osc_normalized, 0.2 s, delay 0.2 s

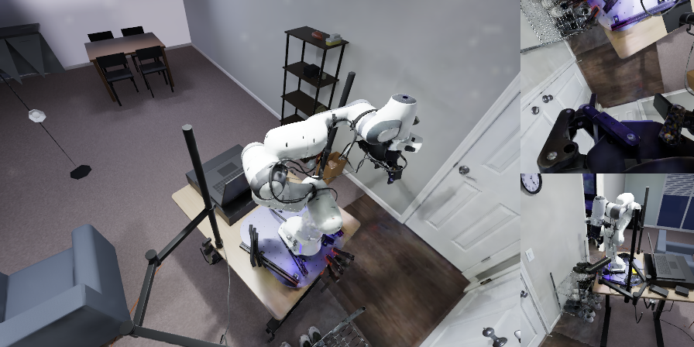R 263 -110 441, 11 -17 -98, 54 84 -8, 87. Camera -542 -226 1141, 47 49 -73, 73 -68 0

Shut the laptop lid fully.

[-0.038, 0.316, 0.015, 0.014, -0.040, 0.337, -0.99]
